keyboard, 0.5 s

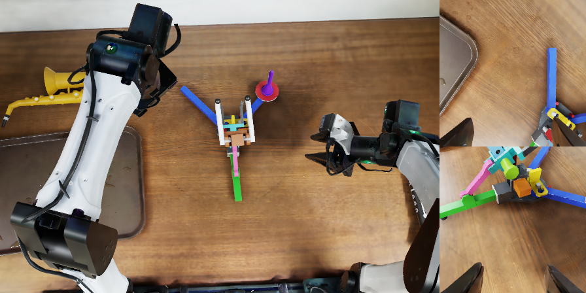R 211 764 292, -78 56 29, 35 0 94, 45. L -143 646 368, -11 93 34, 72 -17 68, 56. Camera 890, 0 93 36, 100 0 0

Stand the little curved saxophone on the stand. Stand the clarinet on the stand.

R> d44 f4 s5 k8 e9 l6 x1 L> a60 f32 w28 q11 l3
